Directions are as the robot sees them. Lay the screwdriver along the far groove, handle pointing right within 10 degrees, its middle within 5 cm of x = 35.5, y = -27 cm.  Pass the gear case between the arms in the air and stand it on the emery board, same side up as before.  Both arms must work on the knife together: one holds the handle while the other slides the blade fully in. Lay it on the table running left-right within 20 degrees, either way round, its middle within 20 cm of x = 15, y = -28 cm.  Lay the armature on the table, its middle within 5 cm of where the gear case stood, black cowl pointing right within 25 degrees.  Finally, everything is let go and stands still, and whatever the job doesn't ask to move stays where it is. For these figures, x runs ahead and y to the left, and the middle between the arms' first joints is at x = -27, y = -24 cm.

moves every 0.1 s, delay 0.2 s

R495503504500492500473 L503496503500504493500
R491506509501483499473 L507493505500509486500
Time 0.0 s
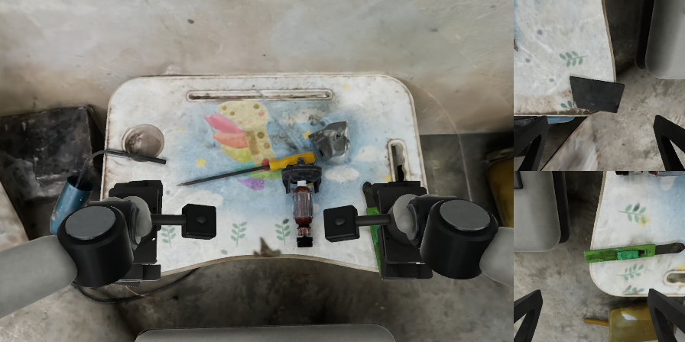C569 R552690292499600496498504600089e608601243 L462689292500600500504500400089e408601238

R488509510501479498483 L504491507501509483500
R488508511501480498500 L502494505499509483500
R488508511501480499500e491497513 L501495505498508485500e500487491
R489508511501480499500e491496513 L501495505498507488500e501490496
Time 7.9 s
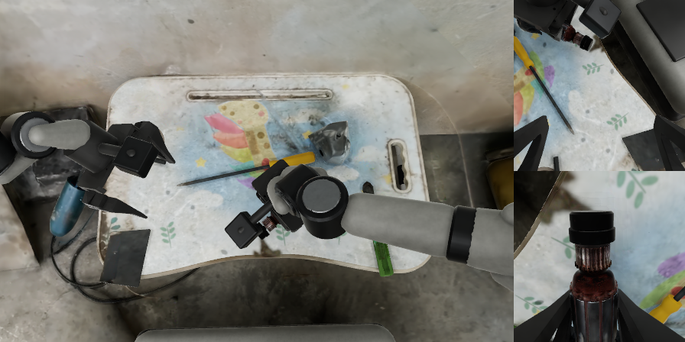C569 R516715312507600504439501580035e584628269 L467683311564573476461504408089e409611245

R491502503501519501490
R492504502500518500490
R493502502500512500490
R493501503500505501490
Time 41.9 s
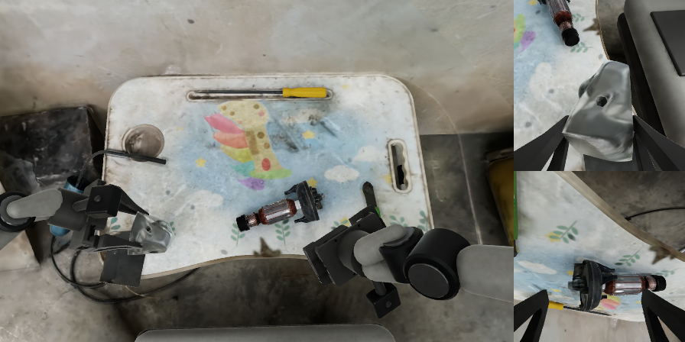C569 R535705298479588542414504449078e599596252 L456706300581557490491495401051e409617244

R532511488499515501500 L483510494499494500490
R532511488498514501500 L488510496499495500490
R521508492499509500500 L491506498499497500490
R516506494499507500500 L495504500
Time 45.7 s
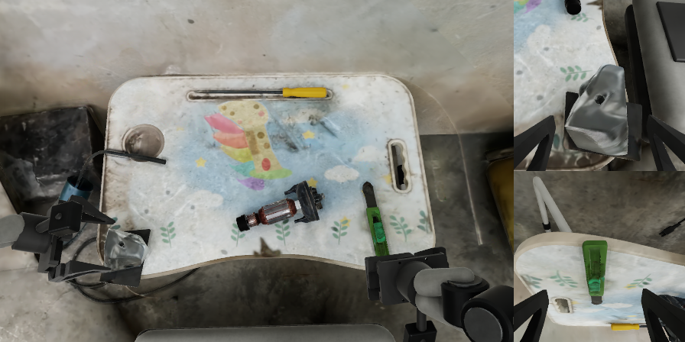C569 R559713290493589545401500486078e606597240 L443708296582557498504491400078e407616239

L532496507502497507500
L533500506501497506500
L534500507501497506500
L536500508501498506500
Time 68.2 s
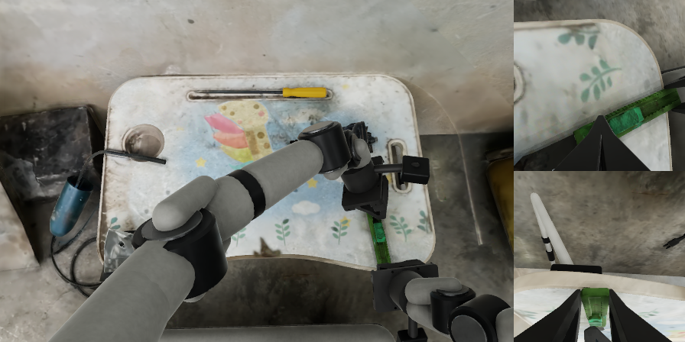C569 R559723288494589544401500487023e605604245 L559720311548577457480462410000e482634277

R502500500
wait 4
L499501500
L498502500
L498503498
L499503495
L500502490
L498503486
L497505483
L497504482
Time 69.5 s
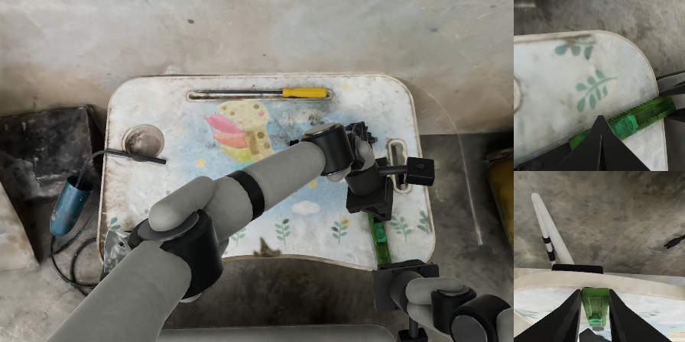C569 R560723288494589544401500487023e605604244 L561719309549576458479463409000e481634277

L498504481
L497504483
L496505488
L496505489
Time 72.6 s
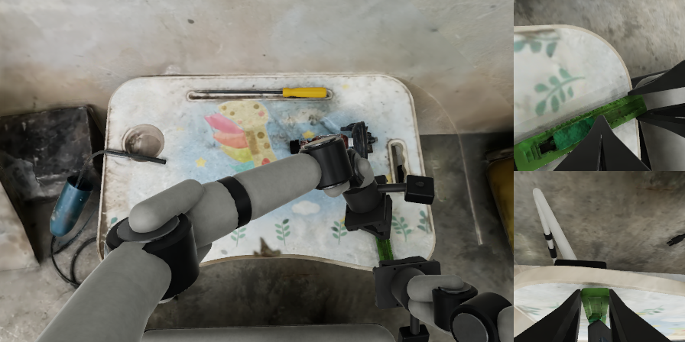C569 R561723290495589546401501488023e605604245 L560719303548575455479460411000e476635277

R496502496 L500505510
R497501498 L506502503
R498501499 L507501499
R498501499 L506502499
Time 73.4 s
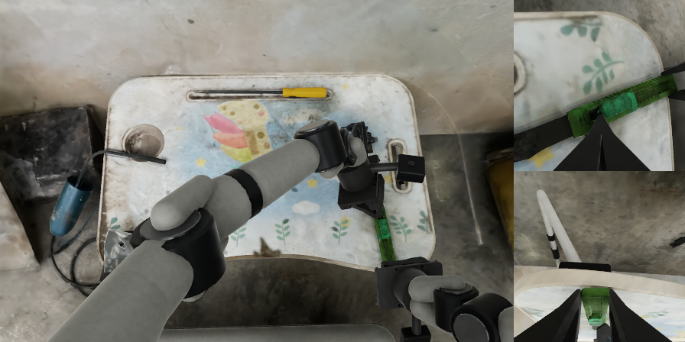C569 R561723289496589545401502488023e605604245 L557721311547577457480462410000e482633277

R497500499 L505502489
R496500499 L504502488
R496500499 L504501488
R496500500 L503502488
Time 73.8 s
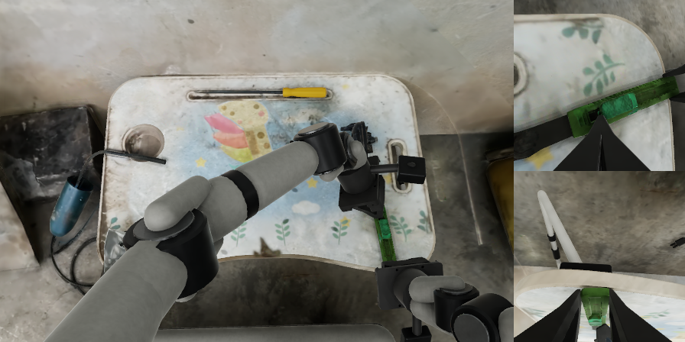C569 R562723289496589545401502488023e605604244 L558721311549578460482464408000e480634277

R497500500 L503502488
R497499500 L503501488
R497499500 L502501489
R497499501 L502501491
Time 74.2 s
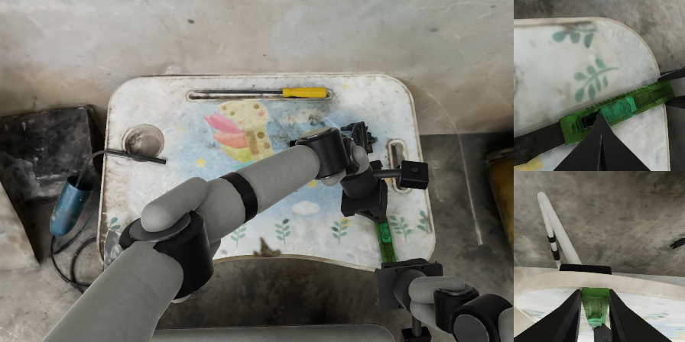C569 R562724289496589545401502488023e605604244 L559721309549578460481464409000e479635277

R497499501 L502501494
R498499501 L503501495
R498499501 L502501495
R498499501 L501501495
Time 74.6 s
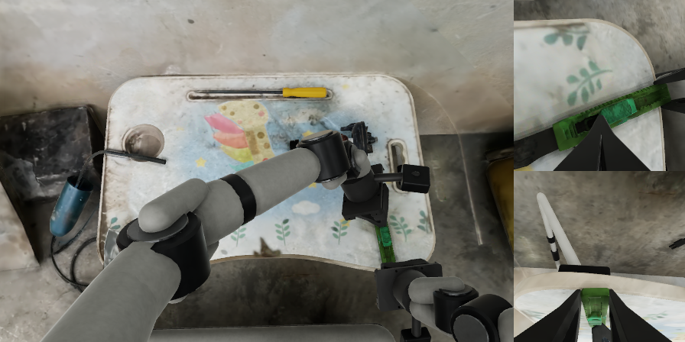C569 R561724288496589545401502488023e605604244 L559721307549577459481464409000e478635277

R498499501 L501501495
R498499501 L502500495
L503500495
L503500491
L503501488
L504501484
L503502482
L503502479
L503501479
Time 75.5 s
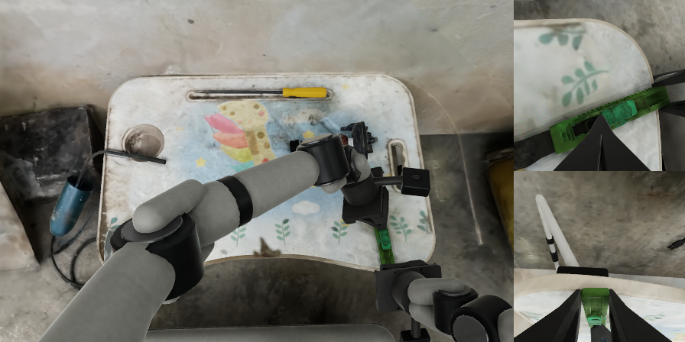C569 R561724288496590544401501488023e605604245 L559721306549578460482465408000e476635277

R501500502 L502501481
R502500502 L502501484
R502499503 L502501487
R502499503 L502500491
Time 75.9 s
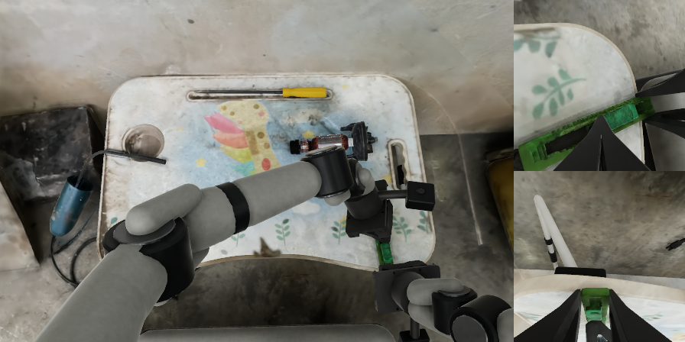C569 R560724288495590544401501488023e605604245 L560721300549577459481464409000e474636276

R502500502 L502500491
R502500502 L502501490
R503499503 L502500490
R503499503 L502500490
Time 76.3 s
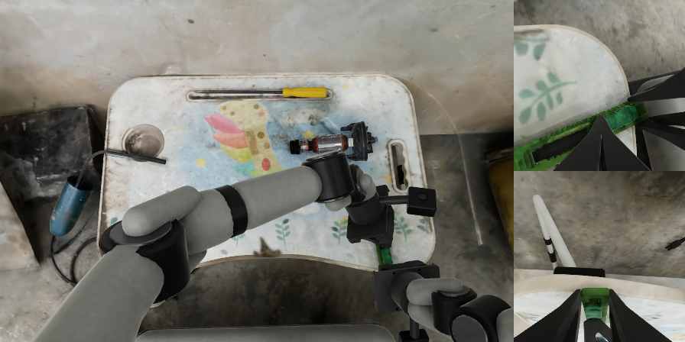C569 R560724288495590544401501487023e605604245 L560721298549577459481464409000e473637276

R503500502 L502500490
R503500502 L502500492
R503499503 L502500493
R504499503 L502500493
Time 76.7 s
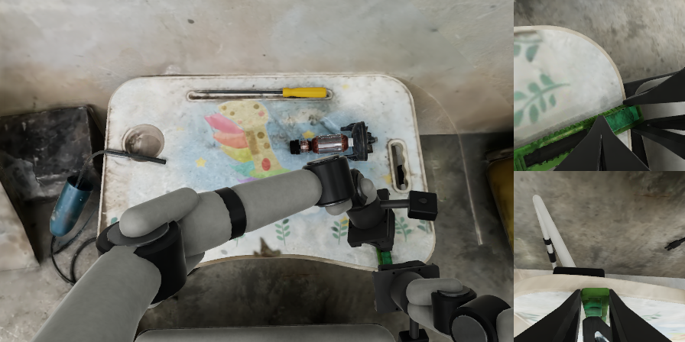C569 R560724288495590544401500487023e605604245 L561721296549578460481464408000e472637276

R503500503 L502500492
R503500502 L501501493
R503500502 L502500493
R503499503 L502500493
R503499503 L502501493
R503500502 L495487495
R503500502 L488474497
R504500502 L492475497
R504495503500504499490 L482485506
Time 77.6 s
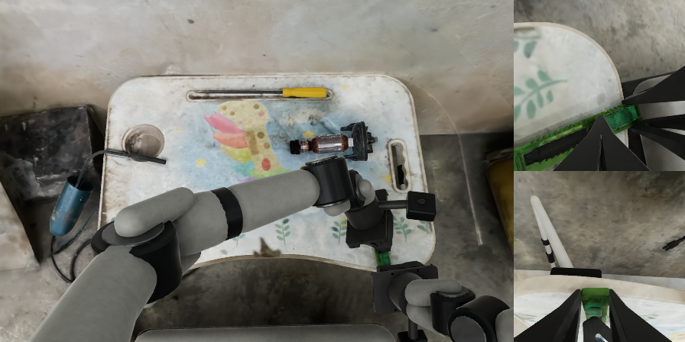C569 R559724287494590544401500487023e605604245 L559719295549577459481463409000e470637276

R501489505500507499490 L469490507
R498484508500509499490 L457492508
R500489506500507499490 L470496509
R500496505500509499490 L474494507
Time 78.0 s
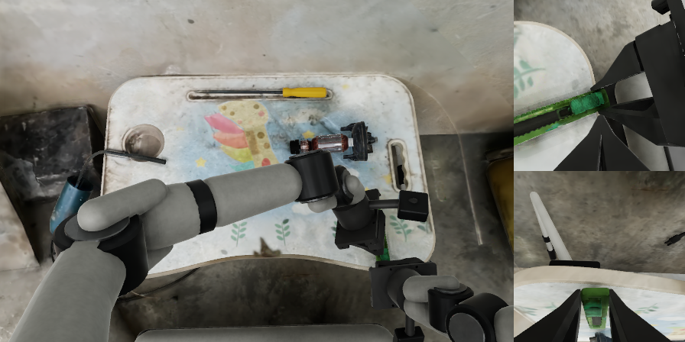C569 R558721289496589545400500491023e605604245 L552712293549576457479462410000e461632277

R499500506499512499490 L471491504
R494500509499513500490 L463488505
R493501503499508500490 L470495508
R494502502499508500490 L472494507
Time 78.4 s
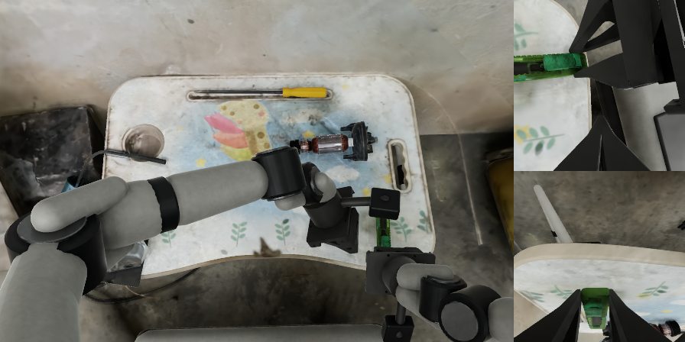C569 R557718294503589546400501504023e605604245 L541710293549576457479462410000e451628276

R495502504499512500490 L470490504
R492501508499513500490 L463488505
R493501503498508500490 L471494508e479491492
R494502502498508500490 L473493505e480492491
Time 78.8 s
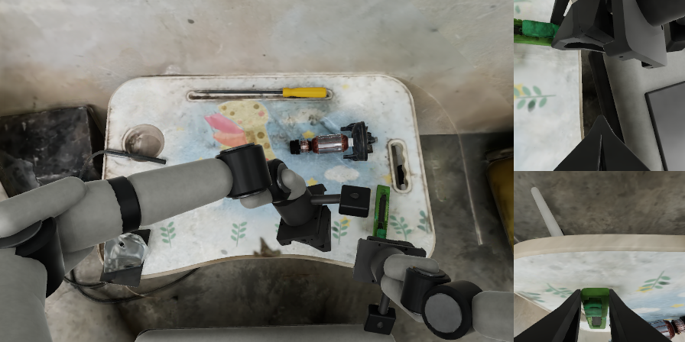C569 R555718297508589546402500518023e604607248 L530707293549576457479462410000e442624273

R495502504499512499490 L470491503
R491501507499513500490 L463488507
R492501502498508500490 L470493510
R494502502498508500490 L473491508
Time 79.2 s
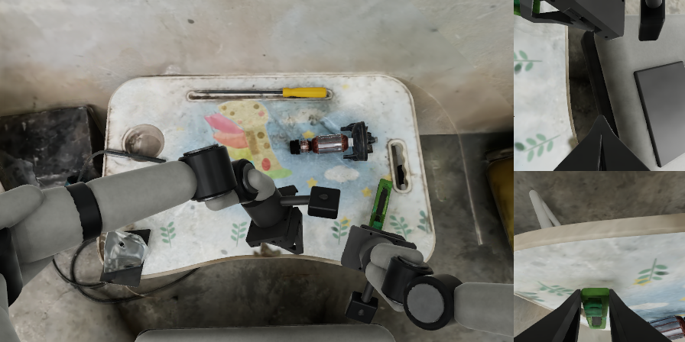C569 R553718300515589544405500532023e603611251 L518705292549576456479461410000e434620269

R495502504499511500490 L471489504
R492501507499513500490 L462489505
R495502502498508499490 L470494507
R495503502498508499490 L473493505
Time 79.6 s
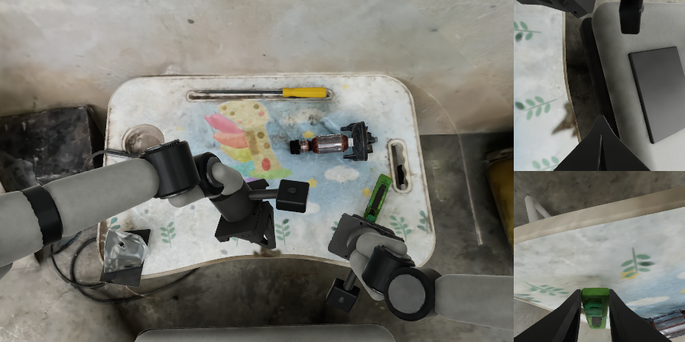C569 R549718304520589542410499544023e601615254 L507702293549576457479462410000e427615265

R497503505498512499490 L471490503
R494502508499514500490 L462489505
R495502503499508500490 L470493507
R497504501498508499490 L472493505
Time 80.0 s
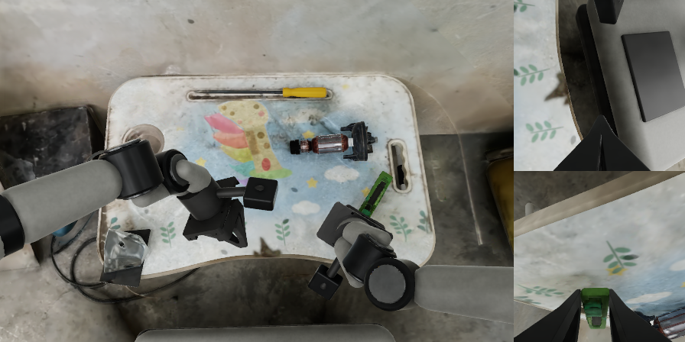C569 R546718307525589539417499556023e598619257 L496699293549576457479462410000e422610260

R498504503498511499490 L469491503
R493502508499513500490 L460489505
R494502503498508500490 L471493506
R495503503498510499490 L472493505
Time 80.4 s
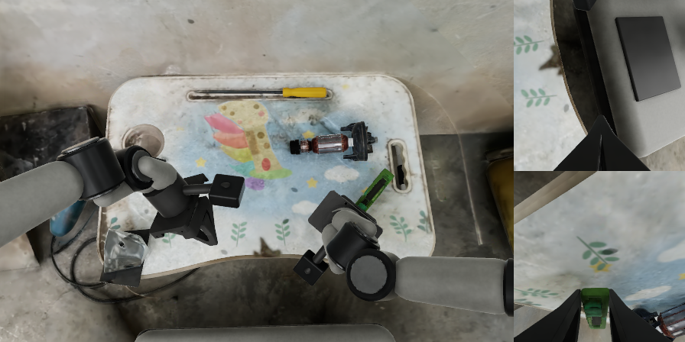C569 R544718310530589535426498567023e595623260 L485697293549576457479462410000e418606255

R495503506498515499490 L467491505
R493502507498513500490 L468492506
R489502507498513500490 L474494507502499502500
R491504508498517499490 L483494506
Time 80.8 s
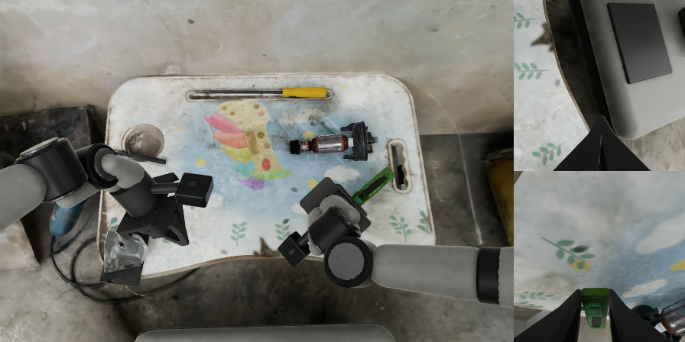C569 R541718314535589530437498578023e590628264 L474694293549576457479462410000e415602250

R487503511498520500490 L489495506
R484502511498519501490 L492497506
R485502511498519500490e467504519 L496497506
R486503511498519500490e464499520 L497497506
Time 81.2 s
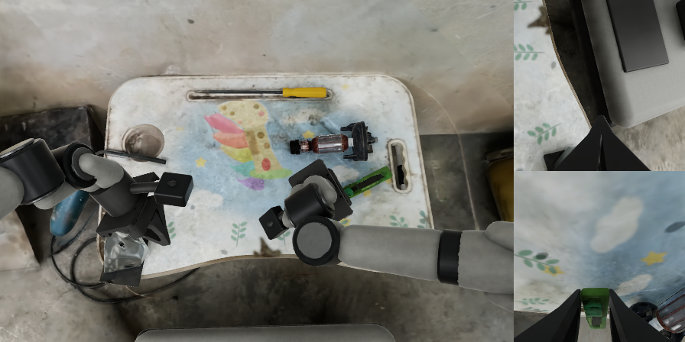C569 R538718319541589521458498591023e581633269 L469694292549576457480462410000e414601248

R490500507499511500490 L497497506
R491500506499509500490 L497497506
R494503504498511500490 L497498504
R493503506498511500490e476496510 L498498503
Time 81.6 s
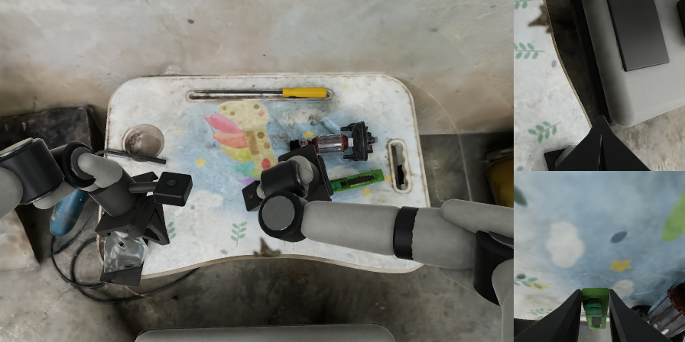C569 R533719323544589511478499597023e570634274 L468694293548576457480462410000e414601248

R492504501498508500490e479493509 L499499502
R496504503500503499490 L499499502
R498504503
R501507500
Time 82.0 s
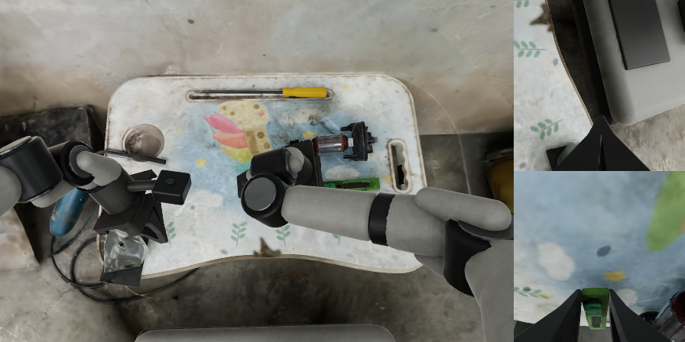C569 R530720324545589502492502600023e563634277 L468693293548577457480462410000e414600248

R501507499e494497502
R500508499499501500490e493496503
R500506500
R501503501
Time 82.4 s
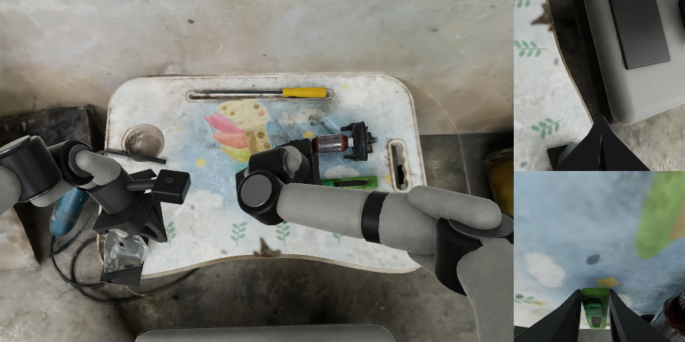C569 R530722325545589502493501600023e561634277 L468693293548577457480462410000e414600248

R501502499
R501502499
R502502499
R502502499
R502501499
R502501499
R502501499
hold
R501501499500500500520
R501500500500500500520
R501500500500500500518
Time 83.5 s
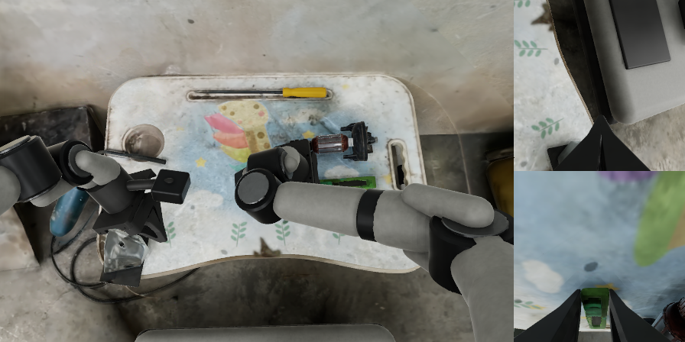C569 R530723326545589503493501600023e559634277 L468693293548577457480463410000e414600248

hold
hold
hold
hold
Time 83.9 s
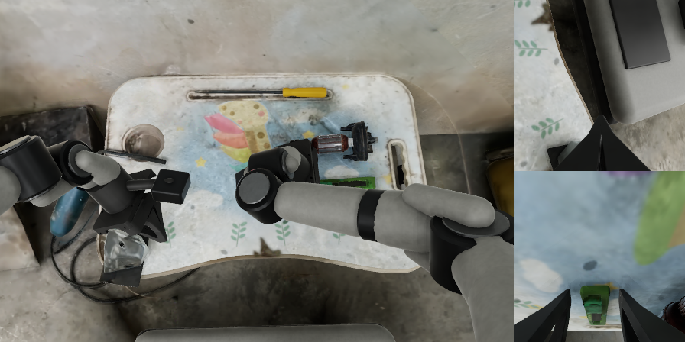C569 R530723326545589503493501600040e560633278 L468693293548577457480463410000e414600248

R501487500
R503474500
R512462503
R521459505
R529459503e522458499
R531460502e521457496
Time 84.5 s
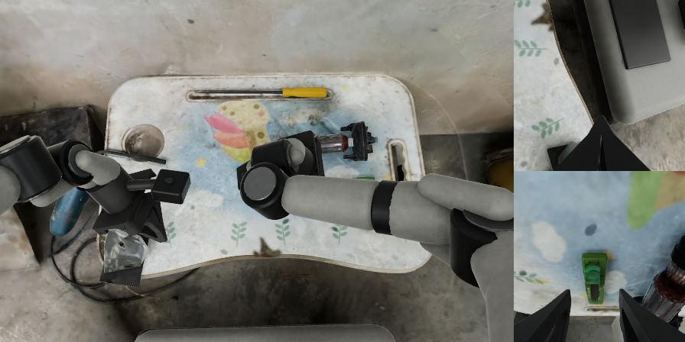C569 R532713326544589504491500600040e564626278 L468693293548577457480463410000e414600248

R529457508
R528457508
R518474503
R507489501
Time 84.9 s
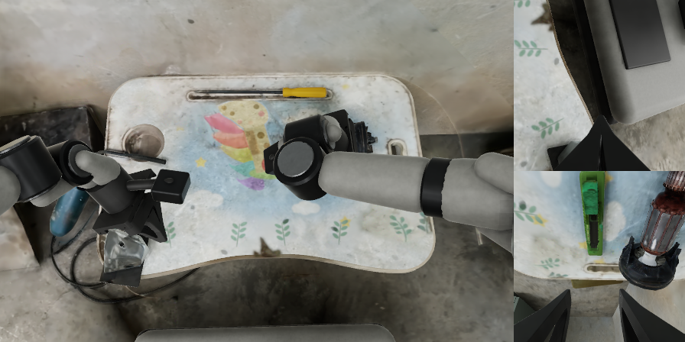C569 R543698328545589503491501600040e572612277 L468693293548577457480463410000e414600248

R497499499
R496501497
R496501497
R497500498
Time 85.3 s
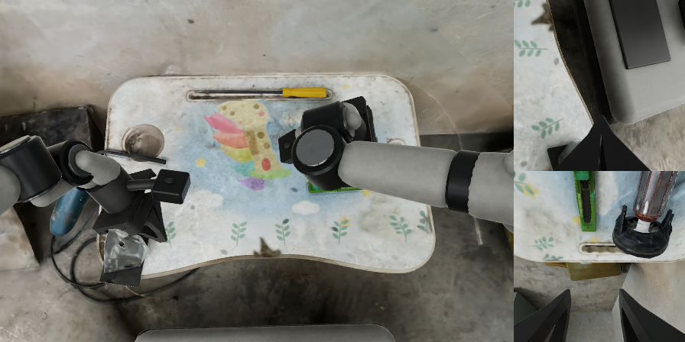C569 R548693329546589504492499600040e576607275 L468693293548577457480463410000e414600248

R497499499
hold
hold
hold
